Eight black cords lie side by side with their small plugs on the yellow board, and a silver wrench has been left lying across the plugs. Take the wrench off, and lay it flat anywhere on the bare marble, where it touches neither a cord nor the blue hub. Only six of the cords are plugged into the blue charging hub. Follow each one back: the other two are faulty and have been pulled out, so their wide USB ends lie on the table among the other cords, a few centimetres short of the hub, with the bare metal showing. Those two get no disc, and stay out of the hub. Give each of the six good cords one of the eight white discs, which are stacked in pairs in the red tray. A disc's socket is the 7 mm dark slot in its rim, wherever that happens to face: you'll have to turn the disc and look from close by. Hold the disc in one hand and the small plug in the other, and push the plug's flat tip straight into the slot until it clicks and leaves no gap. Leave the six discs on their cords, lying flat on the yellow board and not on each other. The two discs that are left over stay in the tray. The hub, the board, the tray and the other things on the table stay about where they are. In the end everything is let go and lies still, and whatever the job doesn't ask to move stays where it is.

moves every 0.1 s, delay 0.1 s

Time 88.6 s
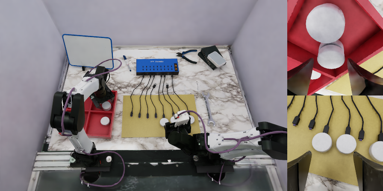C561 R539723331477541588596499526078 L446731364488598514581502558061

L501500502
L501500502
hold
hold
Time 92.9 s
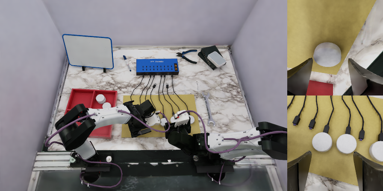C561 R539724331476541588596499526078 L491735326517598506528501404064

L495476494498495502500
R484497499500495502500 L493473507497475503506
R468495497500491504500 L494472523497455503506
R440495493501482505500 L495477538497438503511
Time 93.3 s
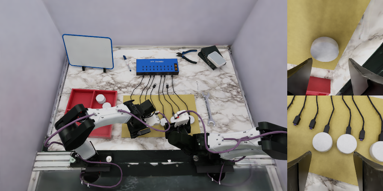C561 R538724331475541588596499528078 L490733325515599504534499406067

R417494489501475506500 L489486545495429505507
R400492487501470506500 L485495543493427508511
R391488486501468508500 L485496541493428509507
R393486487501469509500 L488494538495437508510
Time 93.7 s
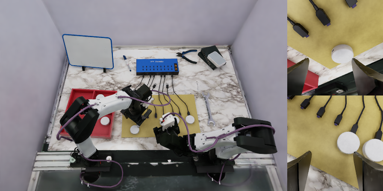C561 R521729328460545580588494547078 L488730339508599506582497443079

R398489487501471508500 L489493537496445507506
R419488490502477508500 L491495530498464505500
R436486493502483508500 L492498526500480504500
R456492501502490508500 L493498516501490503500
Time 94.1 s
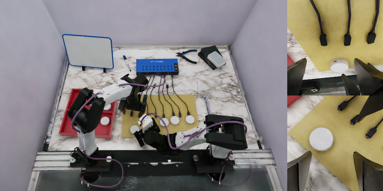C561 R497731325442546567574496567078 L487730350502600504599499486086

R465499507502495508500 L495496510501495503500
R475508508501498506500 L495494507501496503500
R482511508501499504500 L496494507501496503500
R485500508501500506500 L495494506501496503500
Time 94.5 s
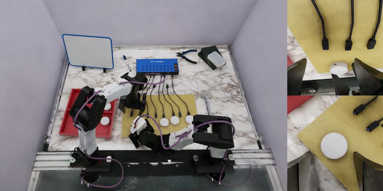C561 R491736324438546563570496571078 L487731351502600504599499489086

R485492508501500507500 L495494506501496503500
R488493507500500505500 L495495505501496503500
R489493506500500505500 L496497504501497502500
R489493506500500505500 L497499501
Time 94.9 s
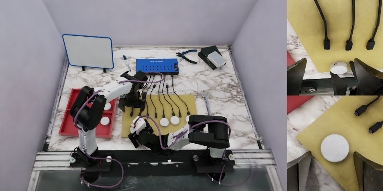C561 R490737325437545564570496571078 L486729353500600505600500491086

R489493505500500504500 L498501499
R490493505500500504500
R492494504500500503500
R496495502
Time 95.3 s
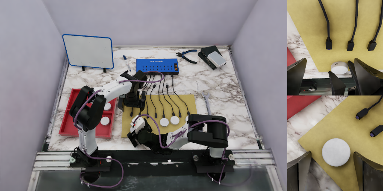C561 R488736326436544564570498571078 L485729353499600505600502493086

R498497500
R498498499
R499498499
hold
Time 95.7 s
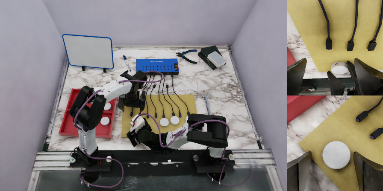C561 R487736326436543563570499571078 L485729353499600505600502493086

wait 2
R501499501 L498505501499501500475
R501498502 L495510502499501501475
R502498502501500500494 L494513503499502501460
R503498503501500501494 L494515503499502500473
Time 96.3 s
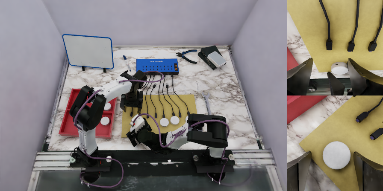C561 R487736326435543563570499572077 L485730353498600505600502493060

R504498504501500501492 L496517502500502500480
R506498504 L499519503500502499495
R507500503 L500519502
R507501501 L500519501
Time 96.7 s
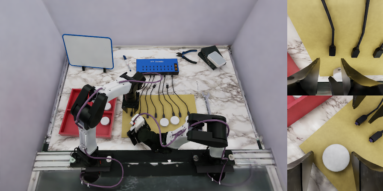C561 R486735327435541564570500572070 L483734354498600504600502494036

R507502500 L501512502501503499500
R507502500 L504505504502503499500
R507502500 L505502505502503499500
R507502500 L504501503501503499500
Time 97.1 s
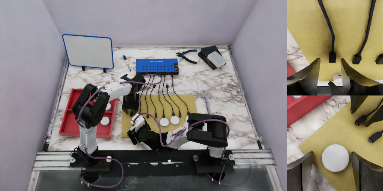C561 R487735327435541564570499572069 L483737354498600504600502494036

R504500500 L503501503501503499500
R501498500 L503501502501503499500
R499498500 L503501502501503499500
L503500502501503499500
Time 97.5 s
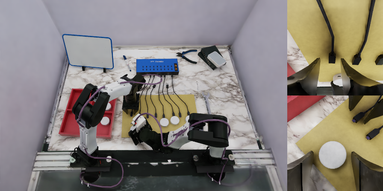C561 R488735327435542564570499572069 L484737354498600504600502494036

L503500502
L502500501
L502500501
hold
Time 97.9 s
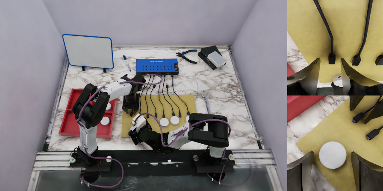C561 R488735327435542564570499572069 L484738354499600505600502492036

hold
hold
R500500500500501500467 L501499500500500500464
R500500500500501500467 L501499501500500500464
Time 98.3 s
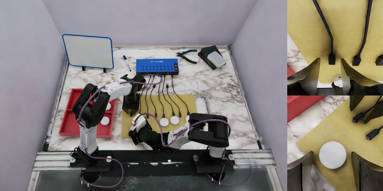C561 R488735327435542564570499572065 L484738355499600505600502491030

R500500500500501500476 L501499501500500500477
R500500500500501500489 L501499501500499500489
R500500501500501500489 L501499501500500500489
R500500501500501500489 L501499500500500500489
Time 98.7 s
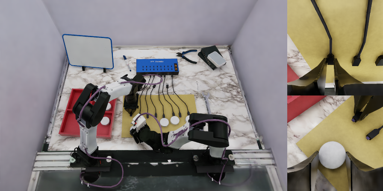C561 R488735327435542564570499572048 L484738355499600505600502491012

R501495503500507499490 L501495503501500499490
R502491505500514498490 L501490505502500499490
R498493518500525497490 L500486510504501499490
R493496527500534496490 L498482512505502499490
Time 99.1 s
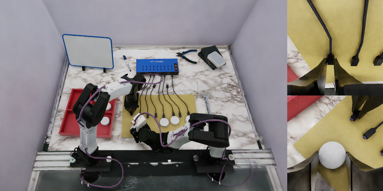C561 R489734329440542568574498567048 L485737356499600506600501491012

R485499540500536498490 L494489512504502500490
R484509547500535497490 L490496513503501501490
R493517539499523496490 L488501510
R498517531500514496490 L489504508
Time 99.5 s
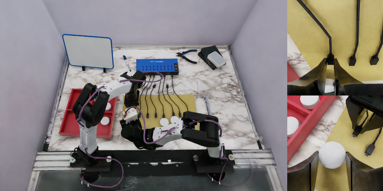C561 R478729339459540582590501544048 L485735359501600508599500490012

R507518517500507496490 L491505503501500502490
R506518508500504496490 L493506500500500502490
R505514503500502497490 L493507498
R504510501 L493506499
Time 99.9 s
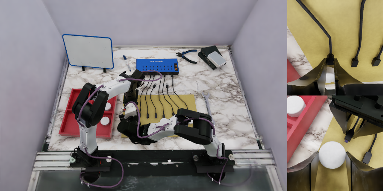C561 R479733344467541585593499537048 L484736360501600509599500489011

R503507501 L493506499
R503507501 L493505499
R504508501 L493505499
R503507501 L493505499
R503508501 L493505499
R504508501 L493504498
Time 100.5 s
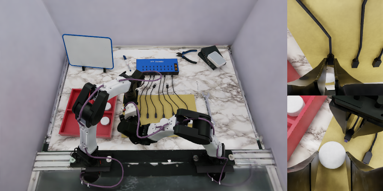C561 R479733344467541585593499537048 L483736360500600509599501489011

R503507501 L495503498
R503505500 L498501499
R502502500
hold
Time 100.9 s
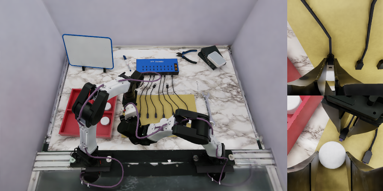C561 R480735345468542585593498536048 L482737359499600508599502490011

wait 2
L500499498499499500490
L498498496498497501490
L498498495498496501490
L498498494498496501490
L498498494498496501490
L498498494498496501490
L498498494498497501490
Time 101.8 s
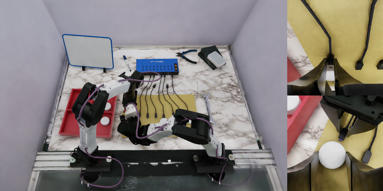C561 R480735345469541585594498535048 L482737359499600508600502490011

L498498494498497501490
L498498494498497501490
L498498495498497501490
L498498496
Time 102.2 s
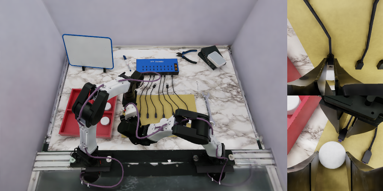C561 R480735345469541586594498535048 L481737359498600507600503492011

L499498498
hold
hold
R502503499499500499490 L499496494497501500490
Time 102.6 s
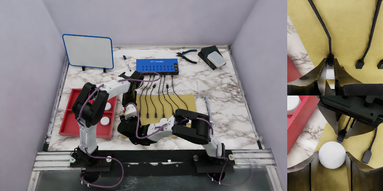C561 R480735345469541586594498535048 L481737358497600506600503494011

R504506499499500497490 L498494487494501500490
R506504503500501497490 L495494478490501501490
R508502506501503497490 L492494468486502502490
R509501509502504497490 L489494461482502503490
R511499512503506497490 L487495453479502504490
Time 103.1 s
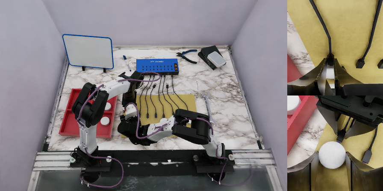C561 R480735345469541585594499535048 L481737358497600506600503494011

R513498515503506497490 L486496451478502505490
R514498517504507497490 L485496449477502505490
R514498517504507497490 L485496450478502505490
R515499517504507496490 L486496455480502505490
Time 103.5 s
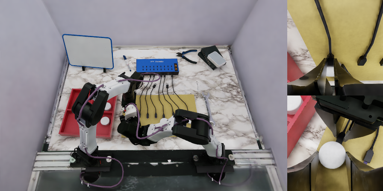C561 R479735344468541585594500535048 L480737356497600503600504494011

R513500514503506496490 L489497465484501504490
R511501511502504496490 L492498473488501503490
R510503509501503496490 L494499480490501502490
R509503507501503496490 L495500484493501501490
R508504506501502496490 L497500488494501501490
R507503505501502497490 L498500490496501500490
R506502504501501497490 L499500493497501499490
R505502503 L500501496499501499490
R503501503 L501501499501501499490
R502500502500500498490 L501500502502501498490
R501500501 L502500504503501497490
R502500501 L502500503502501498490
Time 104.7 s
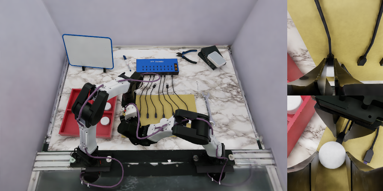C561 R479735344468541585593500535048 L481737356497600503600503494011

R502500501 L501500502
R502500501 L501500502
R502500501 L501500502
R502500501 L501500502
R502500501 L501500502
L501500502
L501500502
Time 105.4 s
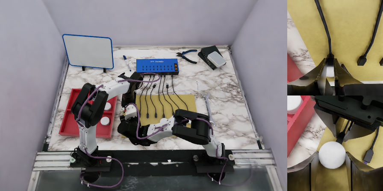C561 R479735344468541585593500536048 L481737356498600504600503494011

L501500502
L501500502
L501500502
L501500502
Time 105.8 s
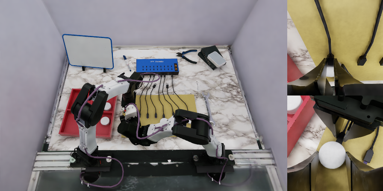C561 R479735344468541585593500536048 L481737356498600504600502493011

L501500502
L501500502
L501500502
L501500502
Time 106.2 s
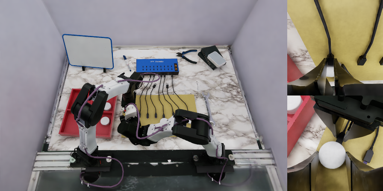C561 R479735344468541585593499536048 L481737356498600504600502493011

hold
L501500502
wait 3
R496494500501500503490 L501499501
R490489500501500506490 L502497500501500499490
R490489501501500506514 L502497500501500499514
